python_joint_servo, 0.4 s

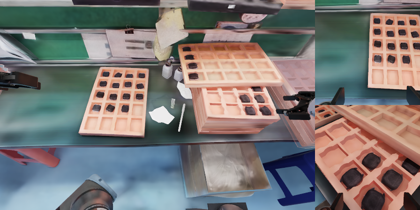R joints -125 -91 -117 -53 134 -78, 424 -537 241, 49 51 -71, 72 -69 -1, 88. L joints -43 -53 -111 -85 70 42, 378 371 428, 49 0 -87, 1 -100 0, 88. Camera 83 1 774, 54 -3 -84, -3 -100 2
right.servo_j([-2.184, -1.594, -2.046, -0.931, 2.345, -1.362])
right.gripper.move(0.088)
left.servo_j([-0.756, -0.930, -1.935, -1.477, 1.213, 0.733])
left.gripper.move(0.088)

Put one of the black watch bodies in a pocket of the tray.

right.servo_j([-2.197, -1.606, -2.048, -0.925, 2.359, -1.382])
